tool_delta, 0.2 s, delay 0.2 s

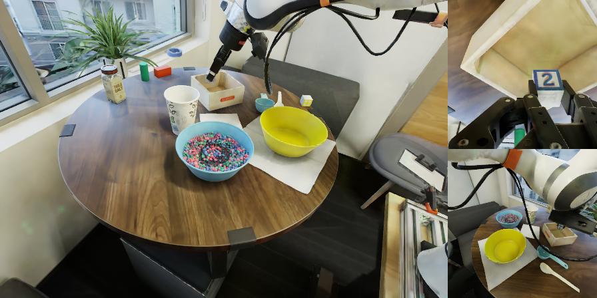R -10 324 713, -40 91 8, -22 -1 -98, 30. Camera 404, 6 67 74, 100 -9 0

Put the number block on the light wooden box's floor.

R514502529501498499470
